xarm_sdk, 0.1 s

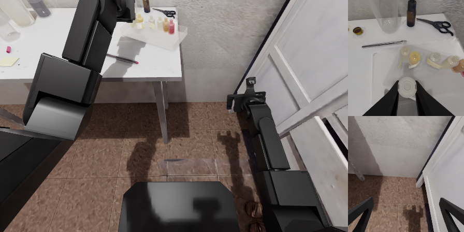R 614 -281 -178, 85 -10 -51, -2 -99 16, 99. L 771 179 74, 75 -8 -66, -10 -99 0, 24. Base. Camera 217 22 321, 51 0 -86, -1 -100 0
right.set_servo_cartesian([614.4, -280.7, -178.3, 162.9, -57.6, 13.6])
right.set_gripper_position(845)
left.set_servo_cartesian([770.6, 179.4, 73.5, -179.8, -48.6, -6.0])
left.set_gripper_position(203)
base.move(0.0, 0.0, 0.0)

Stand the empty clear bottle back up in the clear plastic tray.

right.set_servo_cartesian([614.3, -280.7, -178.5, 162.9, -57.5, 13.5])
left.set_servo_cartesian([774.3, 163.9, 74.6, -179.3, -48.8, -6.6])
left.set_gripper_position(86)
